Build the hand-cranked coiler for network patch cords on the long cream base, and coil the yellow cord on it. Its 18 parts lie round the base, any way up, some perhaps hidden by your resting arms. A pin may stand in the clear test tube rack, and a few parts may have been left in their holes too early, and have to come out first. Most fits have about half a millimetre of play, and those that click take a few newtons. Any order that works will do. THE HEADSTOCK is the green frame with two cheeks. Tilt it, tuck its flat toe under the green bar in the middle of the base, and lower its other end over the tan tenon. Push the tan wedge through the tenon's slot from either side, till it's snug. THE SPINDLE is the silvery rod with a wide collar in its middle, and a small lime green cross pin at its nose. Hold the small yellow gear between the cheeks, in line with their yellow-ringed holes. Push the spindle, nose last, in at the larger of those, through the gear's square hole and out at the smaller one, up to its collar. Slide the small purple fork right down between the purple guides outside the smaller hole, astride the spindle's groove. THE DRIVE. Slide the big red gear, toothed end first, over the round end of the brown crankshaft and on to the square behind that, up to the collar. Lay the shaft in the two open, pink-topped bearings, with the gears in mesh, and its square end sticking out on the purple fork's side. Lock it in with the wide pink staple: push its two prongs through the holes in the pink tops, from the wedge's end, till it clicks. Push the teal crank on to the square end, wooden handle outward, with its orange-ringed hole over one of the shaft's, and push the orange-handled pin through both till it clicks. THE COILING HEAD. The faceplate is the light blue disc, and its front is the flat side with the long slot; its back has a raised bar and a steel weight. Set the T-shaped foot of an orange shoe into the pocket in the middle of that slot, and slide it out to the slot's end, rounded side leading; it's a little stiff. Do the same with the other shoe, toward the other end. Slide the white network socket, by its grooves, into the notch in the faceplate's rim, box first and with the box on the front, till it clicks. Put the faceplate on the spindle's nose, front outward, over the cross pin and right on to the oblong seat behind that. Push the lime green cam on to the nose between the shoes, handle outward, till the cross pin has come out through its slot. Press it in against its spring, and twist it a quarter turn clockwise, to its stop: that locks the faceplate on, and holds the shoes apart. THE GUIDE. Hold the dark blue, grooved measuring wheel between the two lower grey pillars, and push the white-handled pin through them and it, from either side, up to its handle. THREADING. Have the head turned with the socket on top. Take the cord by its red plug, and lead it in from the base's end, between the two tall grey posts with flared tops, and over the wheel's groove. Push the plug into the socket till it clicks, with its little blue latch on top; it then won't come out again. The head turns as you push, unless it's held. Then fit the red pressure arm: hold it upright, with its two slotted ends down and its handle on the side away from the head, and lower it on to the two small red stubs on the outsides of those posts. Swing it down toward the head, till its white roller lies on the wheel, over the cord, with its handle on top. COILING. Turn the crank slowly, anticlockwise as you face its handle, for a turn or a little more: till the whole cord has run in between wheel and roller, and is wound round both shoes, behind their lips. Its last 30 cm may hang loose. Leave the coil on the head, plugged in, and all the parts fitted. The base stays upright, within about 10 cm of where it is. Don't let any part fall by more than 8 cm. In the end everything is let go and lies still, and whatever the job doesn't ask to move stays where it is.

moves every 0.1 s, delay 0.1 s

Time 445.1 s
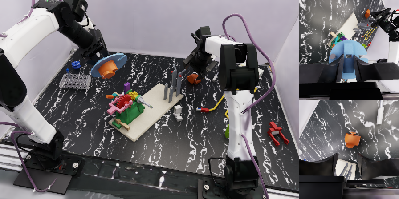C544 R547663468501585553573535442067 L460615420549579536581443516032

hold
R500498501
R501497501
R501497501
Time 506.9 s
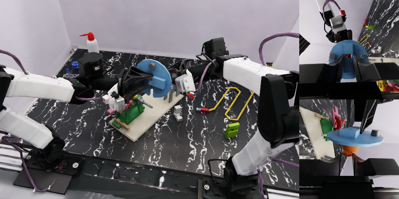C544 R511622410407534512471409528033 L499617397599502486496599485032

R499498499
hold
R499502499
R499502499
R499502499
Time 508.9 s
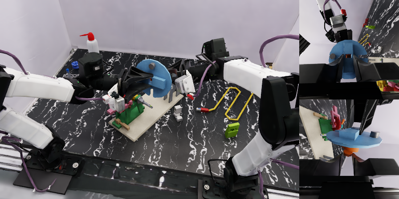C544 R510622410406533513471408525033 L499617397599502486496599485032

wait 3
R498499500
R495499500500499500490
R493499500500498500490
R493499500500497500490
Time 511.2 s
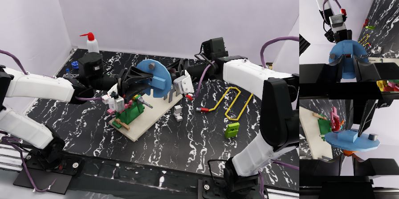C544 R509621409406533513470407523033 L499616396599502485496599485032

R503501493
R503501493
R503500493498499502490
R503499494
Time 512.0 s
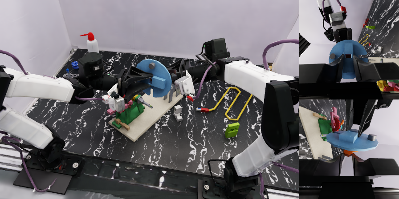C544 R510620408407533514471407522033 L499616397599502486496599485032

R495501496498497501490
R496500498498497501490
R496501499498498501490
R496502500
R495502498
R494501496498497500490
R494501496498497500490
R494501496499497500490
R494501496498497501490
R494501496498497501490
R494501496498497501490
R494501496498497501490
R495501496499497501490
R495501497498497501490
R496501497498497501490
R496501497
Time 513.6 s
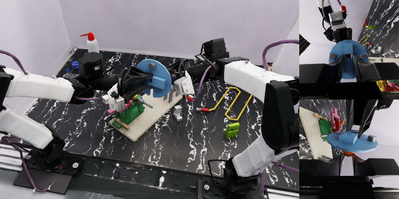C544 R509620408407533513470407522033 L499617397599502486496599485032

R497500497
R497499497
R497499496
R498499496 L501499499
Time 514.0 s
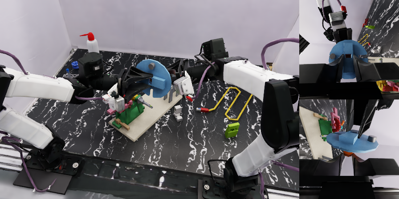C544 R509621408407533513470407522033 L499617397599502486495599484032

R498499496
R498499496
R498498497
R498498497
R498498497
R498499497
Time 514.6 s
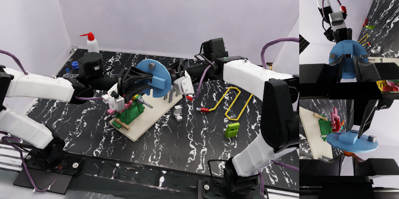C544 R509621408407533512470407522033 L499617397599502486496599484032

R498498497
R498499495
R499500493
R498499494
R498498494
R496499495
R495499496
R495501495
R496503495498498500490
R498503495
R500503495498499500490
R500501496
R499500496500499501490
R499500496
R499500496
R499500496
R499501496
R499501496
R499501496
R499501496
R499501496
R499501496
R499501496
R499501496
R499501496
R499501496
R500501496
R501501497499500500490
R503501500500501500490
R504500503
R505500505501502500490
R506501507
R508501509501504500490
R508501509501504500490
R508501509501504500490
R508502509501504500490
R508502509501504499490
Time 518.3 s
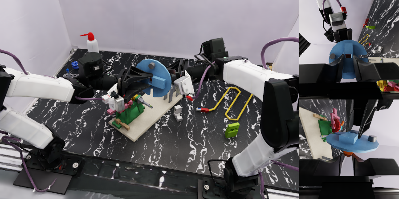C544 R509620408406532512471407522033 L499616397599502486496599486032

R508502509501504499490
R508503509501504499490
R507503509501504498490
R506502507501504498490
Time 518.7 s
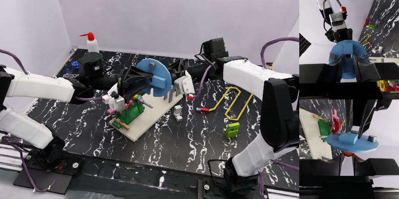C544 R509620408406532511471407522033 L499616397599501486497599486032

R505502507501503498490
R505502506501503498490
R505502506501503498490
R504502505501503498490
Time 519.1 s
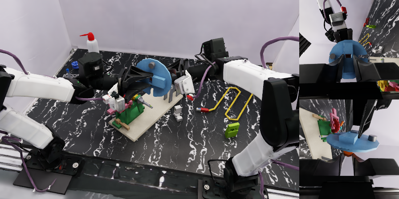C544 R509620409406532512472407522033 L499616397599502486497599486032

R504502504501503498490
R503502504501502498490
R502502502
hold
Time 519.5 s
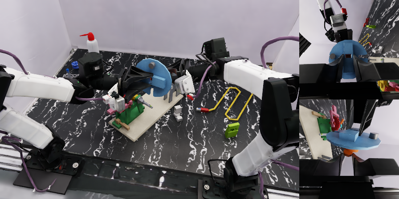C544 R510621410407533514471407523033 L499616397599502486496599486032

hold
hold
hold
R498500499
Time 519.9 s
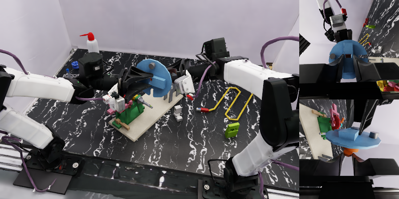C544 R510621410407533515470407523033 L499617397599502486496599485032

R498499499
R499499499
hold
R502501503498500501490
R504503505496500501490
R505503506494500501490
R505501507495501502490
R504495507497500502490
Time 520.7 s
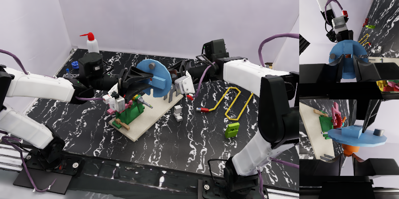C544 R512625412408535515470409528033 L499617397599502486496599485032

R503489508498500503490
R503488509498500503490
R502488507499499503490
R500489503499499503490
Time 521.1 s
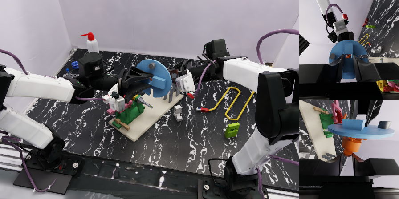C544 R513625414408535516470409530033 L499617397599502486496599485032

R498488500500498503490
R498488499500498503490
R498488500500498503490
R498488499500498503490
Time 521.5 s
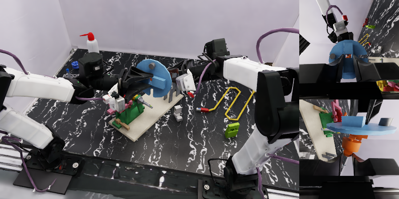C544 R513625414408535516470409530033 L499617397599502486496599485032

R498489500500498503490
R499493500
R499497499
hold
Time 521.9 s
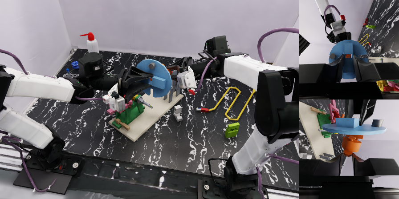C544 R513622415407533515472408529033 L499617397599502486496599485032

hold
hold
hold
R503509497492504497490 L487499494497502503490
R505517493485507494490 L473499488494505505490
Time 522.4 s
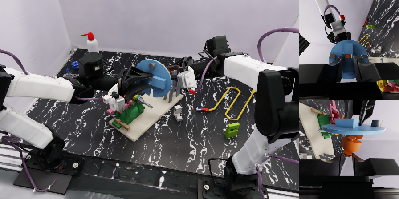C544 R513622414407533514473409530033 L499617397599502486496599485032

R508522489481510491490 L462493486493506505490
R510524488481511488490 L458491486493506504490
R511521489484511487490 L464497487492506505490
R510519487486510486490 L467496488492506505490
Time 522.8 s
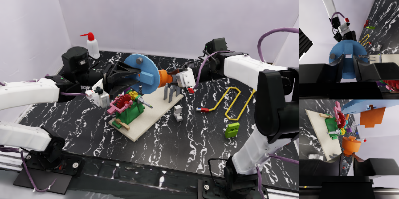C544 R515629411410542514470419550033 L487609394599502485496599485032

R510517486487510486490 L467492490493505504490
R510515485488510486490 L468488492495504502490
R512516483486511485490 L469485495498502501490
R513519482484512483490 L471485497499500500490
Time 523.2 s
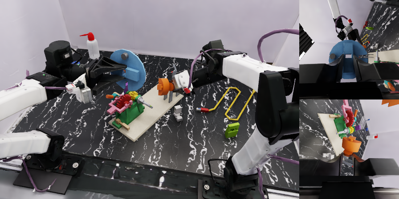C544 R517635407417554513466431564033 L476603392599502485496599484032

R515522480482513481490 L481490501500499501490
R516524478481513480490 L491496503500499501490
R517525478481514480490 L499502502
R518525478480514480490 L500506504497501501490
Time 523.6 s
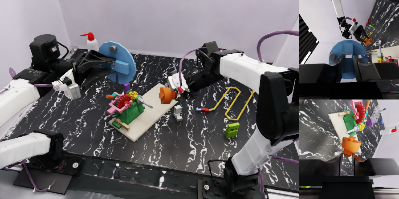C544 R520641401427568509464450579032 L471598392599501487498599489032

R518526479480514481490 L500507504496501501490
R517526480480513481490 L500507504496501501490
R517528480480513480490 L500507505496500501490
R516528479480512480490 L500508505496500501490
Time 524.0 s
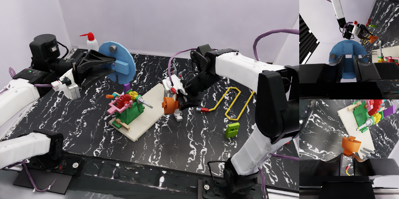C544 R523647396438579502468473591032 L471598392599501487498599489032

R516526479480512480490 L500507505496500501490
R517525479480512481490 L500506503497500501490
R518525479480512481490 L500504501
R517524479481511481490 L500503500
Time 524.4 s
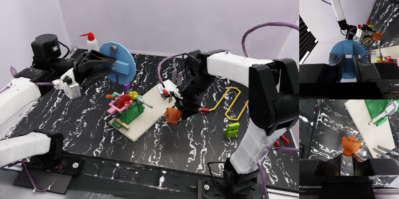C544 R525655391450586491476496597032 L471599393599501487497599487032

R514517483486508484490 L500503499
R513515484488507485490 L500503499
R512512486490506487490 L500503500
R512513486490505487490 L500502500
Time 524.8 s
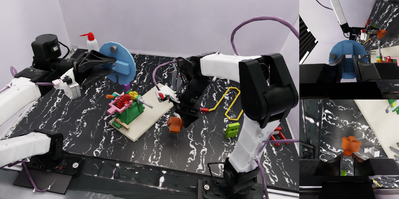C544 R528660387458589482485512598032 L471599393599501487497599486032

R511511488491504488490 L500502500
R510509489492502489490
R509508491494501491490
R508508491494501491490
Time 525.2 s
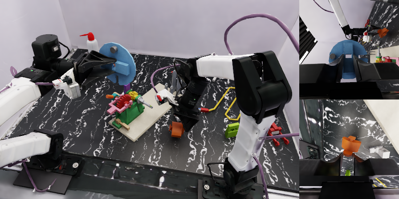C544 R529663385463590477491522597032 L471599393599502487497599486032

R508509490493501491490
R508510489493501491490
R508507491495500492490
R508504493497498493490
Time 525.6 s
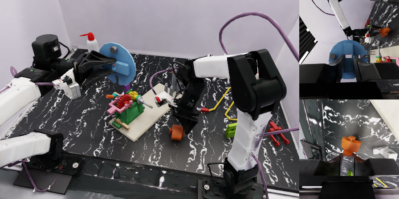C544 R529665383465590472495528596032 L471599393599502487497599486032

R508501494498498494490
R508501494499497494490
R507501494499497494490
R507501494499497494490
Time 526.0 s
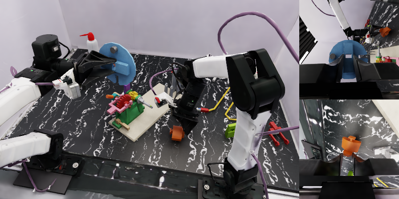C544 R529666383466590472495528596032 L471599393599502487497599486032

R506501494499498495490
R505500496499499497490
R504500498
R502500499
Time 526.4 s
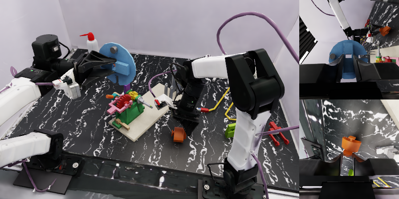C544 R531666382470591471495529595032 L471600393599502487497599486032

hold
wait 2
R499505502501500501490
R499509503502501502490
R499511504502501503490
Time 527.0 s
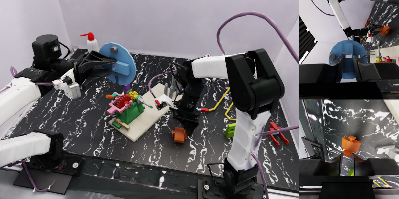C544 R531666382471591471495529596032 L471600393599502487497599486032

R499513504502501503490
R499513501
R500514500
R500514498499501502490
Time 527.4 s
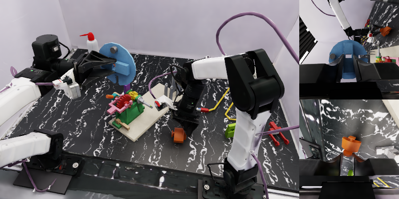C544 R531667382470591472495528596032 L471600393599502487497599486032

R501514498
R500511499
R500509499
R499507499
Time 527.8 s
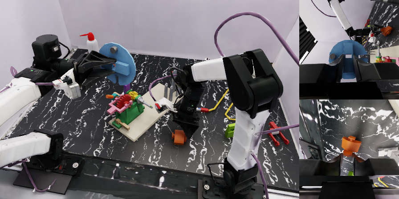C544 R531670382470591471495529596032 L471600393599502487497599486032

R499506499
R499506499
R499505499
R499504499
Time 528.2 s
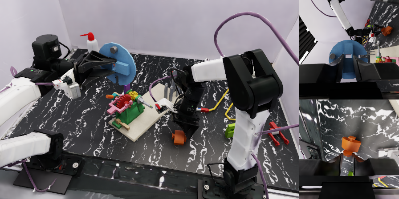C544 R531670382470591471495528596032 L471600393599502487497599486032

R498503500
R498502500
R498502500
R499501501
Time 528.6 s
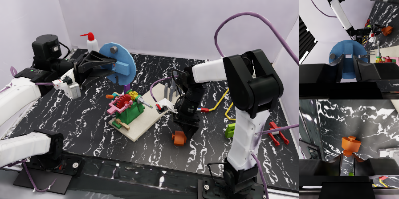C544 R531671382469591471496529596032 L471600393599502487497599486032

hold
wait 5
R499501500500500500522
R499501500500501500522
R499501500500501500521
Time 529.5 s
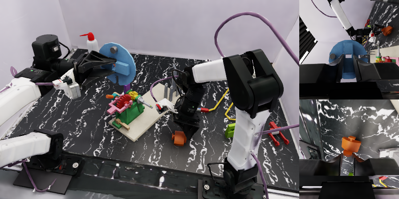C544 R531671382468590472495528596042 L471600393599502487497599486032

R501498499
R502496498
R502496498
R502496498
R501496498
R501496498
R501496499
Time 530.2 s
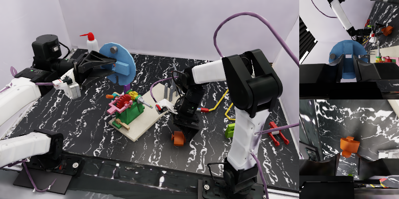C544 R531672382468590472495528596054 L471600393599502487497599486032

R501497500
R501497501
R500497502
R500497503
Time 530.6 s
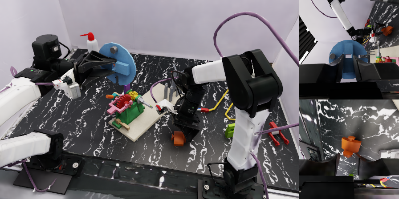C544 R531672381468590470496530595054 L471600393599502487497599486032

R500498503
R500498503
R499498503
R499499503
R500499503
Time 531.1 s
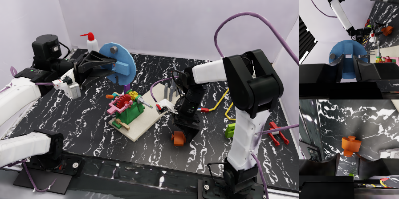C544 R531671381468590471496529596054 L471600393599502487497599486032

R500500502
hold
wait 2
R504488501499500500500
R507475501498499500500
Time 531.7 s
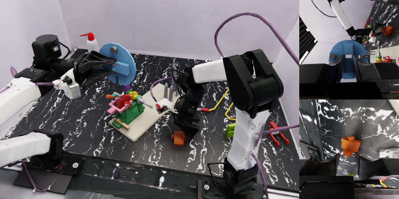C544 R531671382468590471496529596054 L471600393599502487497599486032

R505470507503501507500
R502471511508504513500
R499482507511506519500
R493492504512506523500
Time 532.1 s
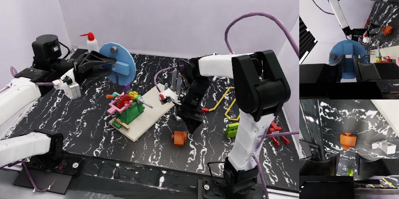C544 R533661387460590481500520598054 L471600393599502487497599486032

R491502499511506525500
R489506500512506526500
R488504503514506527500
R487501505516506527500
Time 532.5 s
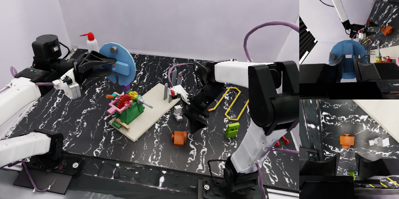C544 R534661385445583493506512599054 L471600393599502487497599486032

R487499506517505527500
R487498507517505527500
R488498507517506527500
R489497507517506527500
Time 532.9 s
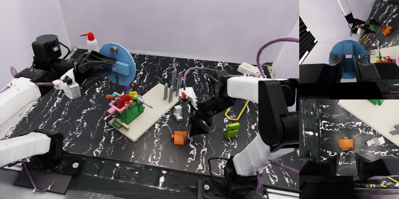C544 R533662384427568511514500599054 L471600393599502487497599486032

R490494507517506527500
R490492509518505527500
R492497507518505525500
R493503505518505522500
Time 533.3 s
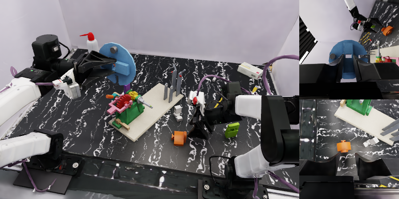C544 R533663384417549527526490596054 L471600393599502487497599486032

R494508502512502516535
R494507502508500511535
R494504503505498507526
R495508498502498505500
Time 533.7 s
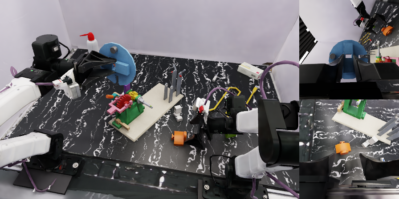C544 R532666385414538534531486594089 L471600393599502487497599486032

R495510493499498505500
R495511491498498504500
R495511491498497504500
R496511490498497504500
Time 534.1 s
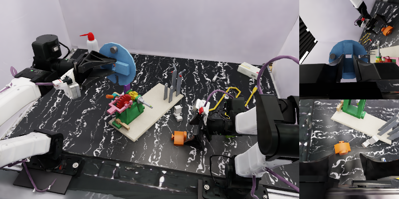C544 R532669384414538534532487594089 L471600393599502487497599486032

R496512490497497504500
R496509491499497503500
R496506492500498503500
R496504493501498503500
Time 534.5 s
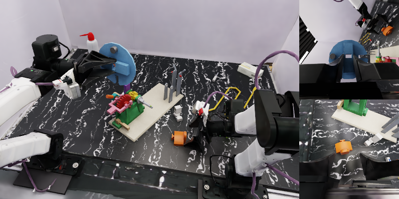C544 R532671384414539533532491594089 L471600393599502487497599486032

R496503493501498503500
R496503494501497503500
R496503494501497503500
R496502494500498503500
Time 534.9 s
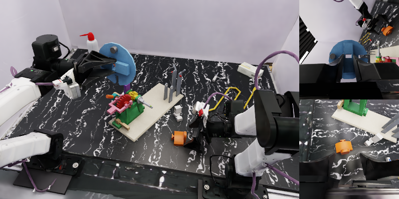C544 R532671383413538532531491595089 L471600393599502487497599486032

R497501495
R498499498
hold
hold
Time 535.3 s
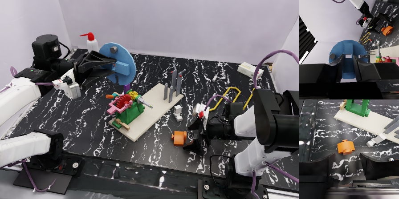C544 R531672382412536531530491595089 L471600393599502487497599486032

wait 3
R497502499498497500500
R494504497496494500500
R491504498495492500500
R490501502496491500500
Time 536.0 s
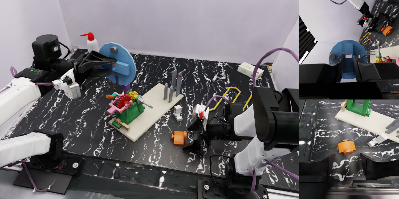C544 R531673381411536529529494596089 L471600393599502487497599486032

R487499505498490500500
R486500505498490500500
R488500503498492500500
R489500503498493500500
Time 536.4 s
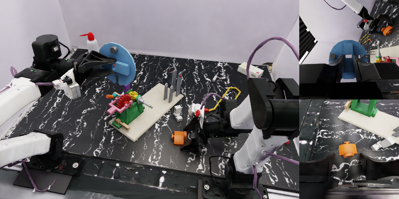C544 R528674382409537520520497598089 L471600393599502487497599486032

R490500503499494500500
R489501503499494500500
R490501503499494499500
R490502504499494498500
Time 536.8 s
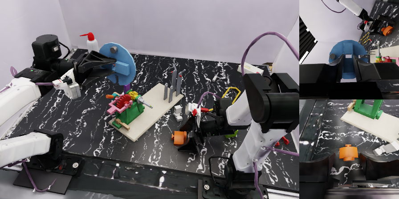C544 R524674381408537513514500599089 L471600393599502487497599486032

R493502505499496498500
R496502504499497498500
R499502503
R500502503
